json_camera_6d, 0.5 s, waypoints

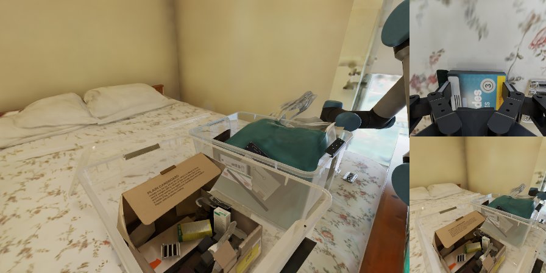R 572 119 1020, -7 92 38, 68 32 -66, 70. Camera 561, -1 -91 -42
{"arm": {"position": [0.572, 0.119, 1.020], "rotation": [0.735, -0.213, 0.644, 0.675, 0.323, -0.663], "gripper": 0.070}}

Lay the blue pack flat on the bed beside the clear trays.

{"arm": {"position": [0.572, 0.119, 1.020], "rotation": [0.734, -0.211, 0.645, 0.675, 0.322, -0.663], "gripper": 0.085}}
